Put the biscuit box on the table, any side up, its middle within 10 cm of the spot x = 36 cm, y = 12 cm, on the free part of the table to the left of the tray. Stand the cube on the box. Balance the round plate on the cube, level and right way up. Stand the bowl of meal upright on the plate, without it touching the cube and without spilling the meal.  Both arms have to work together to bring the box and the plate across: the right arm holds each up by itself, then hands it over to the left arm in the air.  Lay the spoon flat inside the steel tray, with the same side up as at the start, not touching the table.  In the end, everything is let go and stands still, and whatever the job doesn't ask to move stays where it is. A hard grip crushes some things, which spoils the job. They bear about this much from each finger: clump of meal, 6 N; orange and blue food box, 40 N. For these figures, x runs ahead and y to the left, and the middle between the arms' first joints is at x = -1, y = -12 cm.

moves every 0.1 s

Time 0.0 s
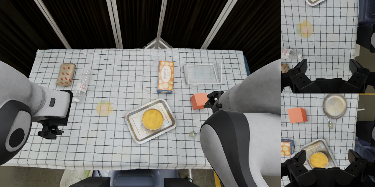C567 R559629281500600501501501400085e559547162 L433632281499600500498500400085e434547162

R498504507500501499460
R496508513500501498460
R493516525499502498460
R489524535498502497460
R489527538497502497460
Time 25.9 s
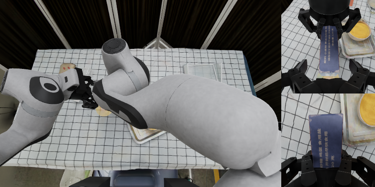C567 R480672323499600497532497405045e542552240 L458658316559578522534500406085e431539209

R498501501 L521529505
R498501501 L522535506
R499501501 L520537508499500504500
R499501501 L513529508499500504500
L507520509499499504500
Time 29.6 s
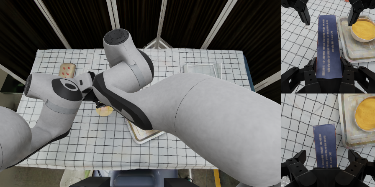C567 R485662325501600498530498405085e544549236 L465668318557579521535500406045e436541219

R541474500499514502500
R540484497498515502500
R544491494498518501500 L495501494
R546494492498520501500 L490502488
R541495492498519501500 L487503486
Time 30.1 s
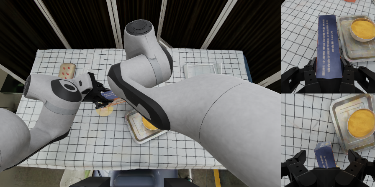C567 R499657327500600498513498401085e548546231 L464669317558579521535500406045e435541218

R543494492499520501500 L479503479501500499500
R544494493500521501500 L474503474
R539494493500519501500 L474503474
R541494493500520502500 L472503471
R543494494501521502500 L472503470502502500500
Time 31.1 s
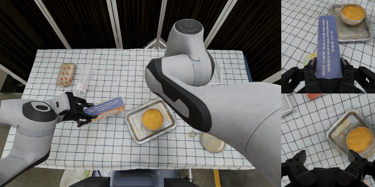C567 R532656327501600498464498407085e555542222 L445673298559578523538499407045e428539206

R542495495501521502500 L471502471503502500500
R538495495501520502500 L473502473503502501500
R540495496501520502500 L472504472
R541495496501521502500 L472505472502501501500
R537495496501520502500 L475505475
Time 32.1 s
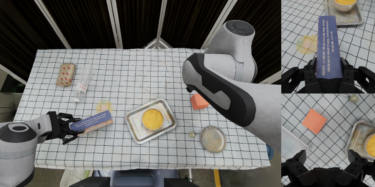C567 R563656326501600498427499432085e560541220 L432677283559576526539502408045e424539198

R534510495501520501500 L492524500
R533518495501520501500 L493522501
R532525496501521501500 L493517503
R528527497501519501500 L494511506
R523533497500519501500 L494507508
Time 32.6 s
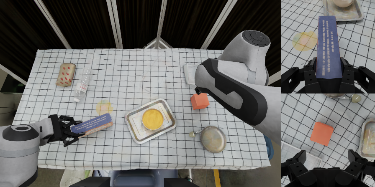C567 R576661324501600500412500452085e562542221 L432682281559576526538501408045e425539203

R518534498500518501500 L494506508
R513532499500516501500 L495506507
R510529500500514501500 L495506506
R507521501500510501500 L496506504
R506517501500510501500 L498504502
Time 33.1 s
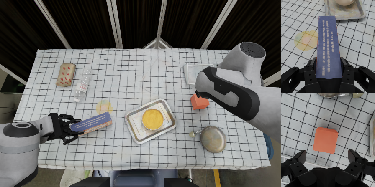C567 R581672323501600499405501469085e564544226 L430683283558577525537502407045e425539207

R505514501501510501500 L499502500
R505513500501510501500
R504513500501510501500
R504513500500510501500
R504513500500510501500
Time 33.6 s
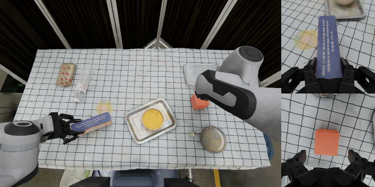C567 R582675322501600499402501478085e564544228 L430684283559577525537502407045e425539208

R504513501500509501500
R503511501501507501500
R502508501501505501500
R501505501501503501500
R501503501
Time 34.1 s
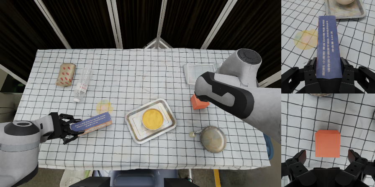C567 R583678322501600500401501484085e564545230 L430684283559577525537502407045e425539208

R501503502
R501503502
R500503501
R500503501
R500502500
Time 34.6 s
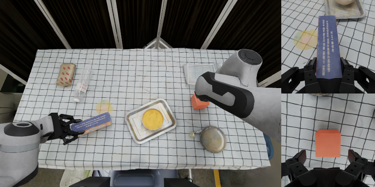C567 R583678322501600500401501486085e565545230 L430684283559577525537502407045e425539208

hold
hold
hold
R498499501
hold
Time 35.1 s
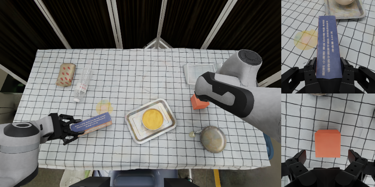C567 R583679322500600500401500486085e565545231 L430683283558577525537502407045e425539207

hold
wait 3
R500511500 L498504500500500497500
R500522500 L497508500501500495500
R500533499 L495511500501500493500
R499540498499500501500 L493516499501500492500
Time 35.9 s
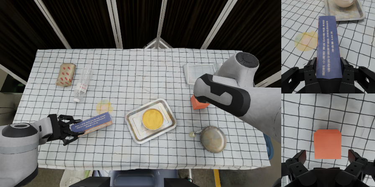C567 R583683323500600501401500487085e565547233 L430683282561574527538503408045e425539208

R499540498 L493515500500501494500
R500536499 L493514502499501496500
R501530500 L495510504
R501527501 L496507505
R501517502 L497506504
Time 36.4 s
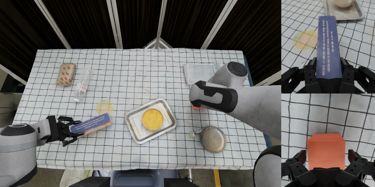C567 R582695321500600500401500488085e566551241 L429686282564572527538502407045e425540213

R501510503 L497506503
R501504504 L497506502499500499533
R501500504 L497506501499500500533
R501499504 L498504500499500500531
R501500504 L499502499500500500518
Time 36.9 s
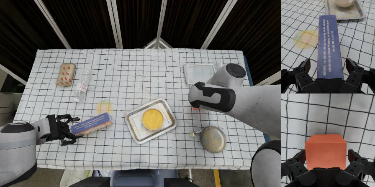C567 R582697322500600500401500488085e567552243 L429687283564572527537501407075e425541217

R501500504 L500501499500500500505
R501501502
hold
hold
hold
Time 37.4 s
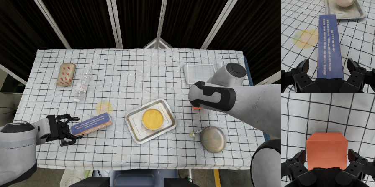C567 R583697322500600500401500486085e567552243 L428687283564572526537501407078e425541218

hold
hold
hold
R500499500500501500460
R500499500500501500460
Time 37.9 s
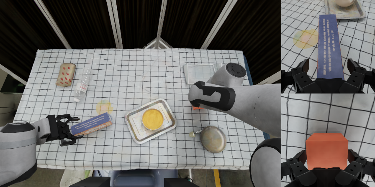C567 R583697322499600500401499486075e567552243 L428687283564572526537501407078e425541218

R500499500500500500460
R500499499500500499460
R500500498500500499460
R500500498499500499460
R500500498499500499460
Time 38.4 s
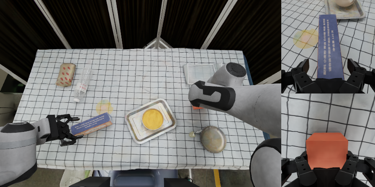C567 R583697323499600500401499486063e567552243 L428687283564572526537500407078e425541217

R500500498
R500500499
R500499499
hold
L494490497
L486482494
L477472491
L470463488
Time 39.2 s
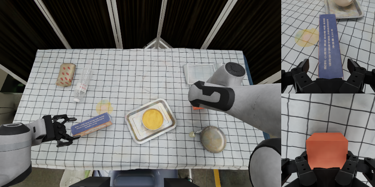C567 R583697322500600499401500486063e566552243 L426685282564572526537501407078e424540214

L476466490
R500488500 L478464493496496498500
R500476500 L479465494492494497500
R500462500 L481470496488492497500
R500449500 L481473499486491496500
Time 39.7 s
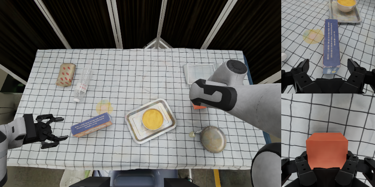C567 R583695322500600498401500486063e566551242 L416673280564572528542497409078e422539198

R499442500 L481477501485490496500
R499454499 L486485501487493498500
R497455497 L486487502487494498500
R495457496 L486487502486493498500
R493454495 L484484502484492498500
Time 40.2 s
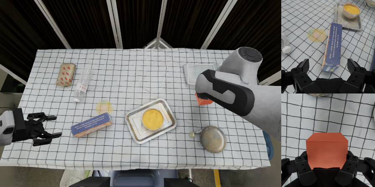C567 R582676323500600498401500487063e564545230 L411666281564572526553483417078e423539194

R494461496 L485487502486494499500
R483465494502499501490 L485485502486494499500
R472471492502498501490 L484485502485493498500
R462474488501497501490 L483484502483492498500
R466482488501497500490 L485487501486494499500
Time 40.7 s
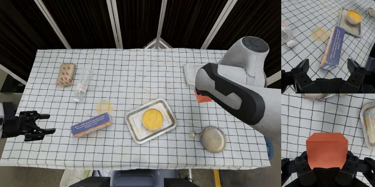C567 R576664322500600499401500485063e562542221 L407660283565572524561470427078e423539194

R462488485501496500490 L484488501486494499500
R460494483501496500490 L484488501485493499500
R455498481501495500490 L483487501483492498500
R462499482501496500490 L484490501485494499500
R461498482502496500490 L483490501484494499500
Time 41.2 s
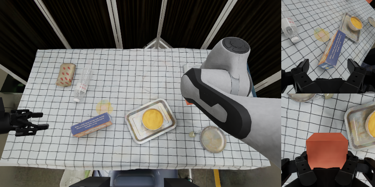C567 R561663318500600498402500481063e559540217 L403654284565572523567460437078e423539193

R460497483502496500490 L483491501483494499500
R456497482502495500490 L481491502481493499500
R463497485502496501490 L483495502483495500500
R461498484502496501490 L482496502483495500500
R460498484502496501490 L482496501482494499500
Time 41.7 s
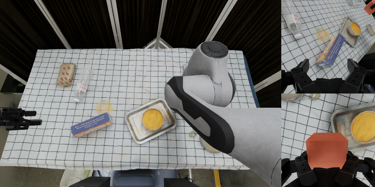C567 R548662315501600498403500476063e557540214 L399649286566572521570451449078e423539195

R456499483502495501490 L482495501481493499500
R462499485502496501490 L483497500483494499500
R461498484502496502490 L486501499487497501500
R460498484503496502490 L490505498490500501500
R456498483502496502490 L493507497491501502500
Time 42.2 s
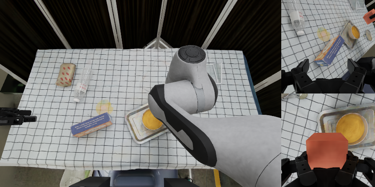C567 R532662310502600498405501470063e555540212 L396646287567572519572444460078e423539197

R462499485502497502490 L494507497491501502500
R459499485502497502490 L494506497492501502500
R458499484502497503490 L494505499494501501500
R454499484502496503490 L495504500496501501500
R461499486502497503490 L497503500
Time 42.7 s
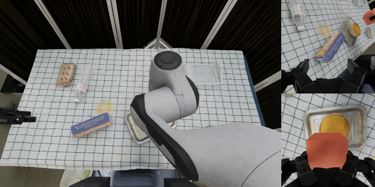C567 R517662306503600498406502465063e552540211 L395648286566574513573442463078e422539201

R459499487502497503490
R457499487502497503490
R453499487501496503490 L501498499
R459499490501497503490 L501498499
R457500491501496503490 L501498499
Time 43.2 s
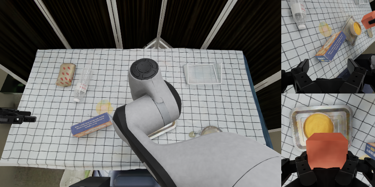C567 R503662300503600500408502460063e550540210 L394648286566574512573442464078e422539202

R455501492500496503490 L502498499
R451502492500496503490 L502498499
R457504494499497503490 L502498499
R455505493499497503490 L502498499
R454505493499496502490 L502498499
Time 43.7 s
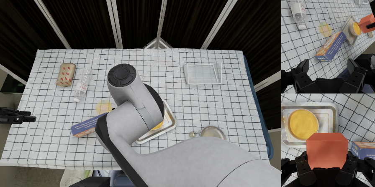C567 R490661297502600501410502457063e548540211 L394648286566574512573442464078e422539202

R450505492499495502490 L502498499
R457504494499496501490 L502499499
R456504493499496501490 L502500498
R456504493499496501490 L502501498
R452504492499495501490
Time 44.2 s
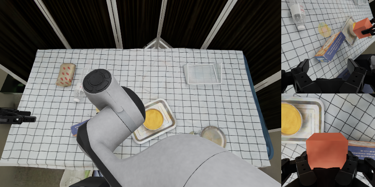C567 R474661293501600501412501452063e544542215 L395647286566574513573442463078e422539201

R459504493499496501490
R456504493499496501490
R455504493498495501490 L498501501
R450504492498495500490 L498500501
R458504493498496500490 L498500501
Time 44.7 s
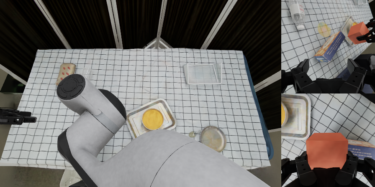C567 R459661289501600501415501448063e540544220 L395648285566574513572442463078e422539201

R457508494499496501490 L498500501
R459511495499495501490 L498500501
R464512496499496501490 L498500501
R467514497498497501490 L498500501
R471514499
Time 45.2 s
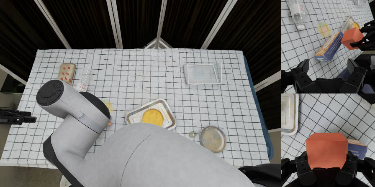C567 R448665286501600501417501444063e535547226 L395648286566574513573442463078e422539201

R475514500e482511511
R481510500e484508506
R483509500
R484507499
R485507499499500503490
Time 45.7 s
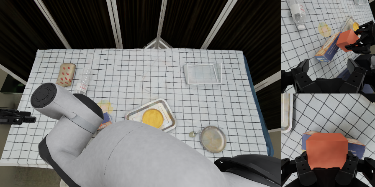C567 R444668286503600501418503444063e530550228 L395648286566574513573442463078e422539201

R485508500499500503490
R485508501499500503490
R484509501499500503490e487506502
R486507501e488505500
R487505501499500503490
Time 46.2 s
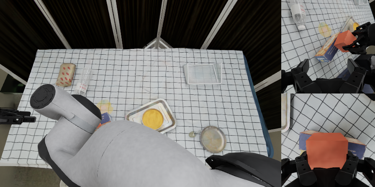C567 R442671287503600501417504444063e528551228 L394648286566574513573442463078e422539201

R488502499498500504490
R489501499498500504490
R490500500498500504490
R490501500498500504490
R492501500498499503490
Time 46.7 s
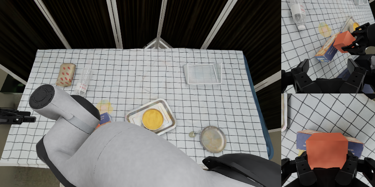C567 R440671287502600501417502445063e527551228 L394648286566574513573442463078e422539201

R494502500499498502490
R497501500
R498501499
hold
hold
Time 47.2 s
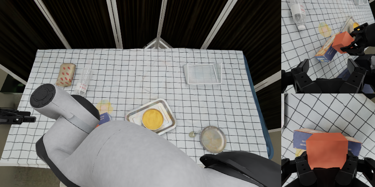C567 R439671286500600500417500444063e526552229 L394648286566574513573442463078e422539201

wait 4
R501502501
R500505501
R499509502
R499512503
R499511503
R500508503e493503499
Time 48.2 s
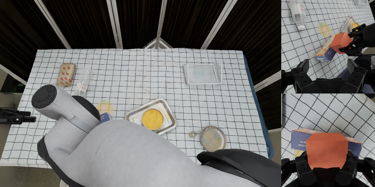C567 R439674286500600500417500444063e525553230 L394648286566574513573442463078e422539201

R500504503e495502498
R499501502
R499502500
R499504500
R500504501
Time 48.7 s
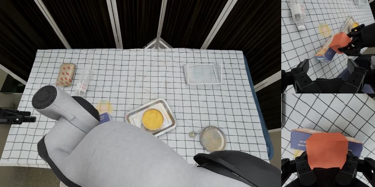C567 R439674287500600500418500443063e524553229 L394648286566574513573442463078e422539201

R501504501
R501504501
R501503501
R501503501499500500522
R501503501499500500522
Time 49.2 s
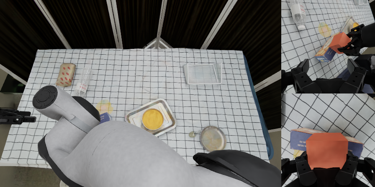C567 R439675287500600500418500443066e524553229 L394648286566574513573442463078e422539201

R501502501500500500522
R500502501500500500515
hold
hold
hold
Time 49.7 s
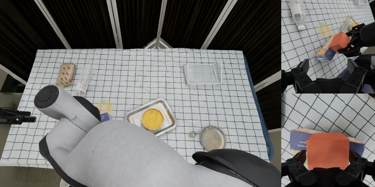C567 R439675287500600500418500443085e524553229 L394648286566574513573442463078e422539201

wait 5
R501490500
R501480500
R501469499e506490484
R504460498e510487480
R516458495499501500500
R527460493
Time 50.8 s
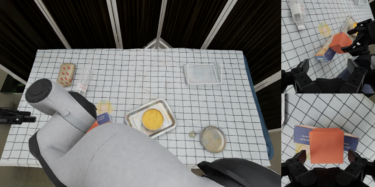C567 R437666289499600500418499443085e525551226 L394648286566574513573442463078e422539201

R542472492499502501500
R555483491498502501500
R564492489498502501500
R552496490
R551498490499502502500
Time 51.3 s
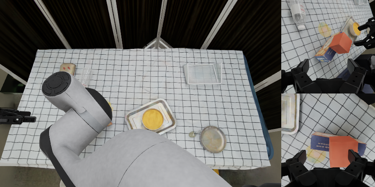C567 R450661289498600498417497445085e533546221 L394648286566574513573442463078e422539201

R551499489499502502500
R555501489499502502500
R548500490
R550501490500502502460
R551502490500503503460
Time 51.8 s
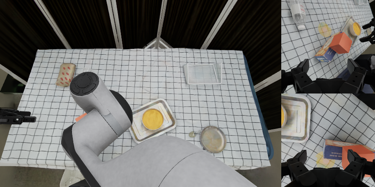C567 R465662288496600496416494446074e541542216 L394648286566574513573442463078e422539201

R555503489500503503460
R547503489500502502460
R549503489500502502470
R550503488500502502481
R554504488500502503495
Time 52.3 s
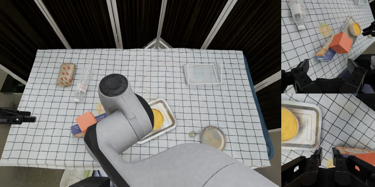C567 R480664288493600496415492448021e548540211 L394648286566574513573442463078e422539201

R546503489
R548503488500502502500
R549504488499502502500
R553505487499502503500
R544504488500502502500
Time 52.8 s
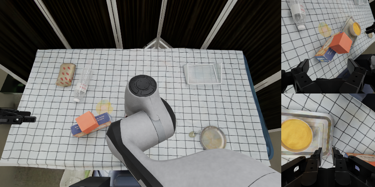C567 R495666287491599494414489449021e554539207 L394648286566574513573442463078e422539201

R546504488500502502500
R547504487500502502500
R551506487500502503500
R543505487500502503500
R544505487500502503500
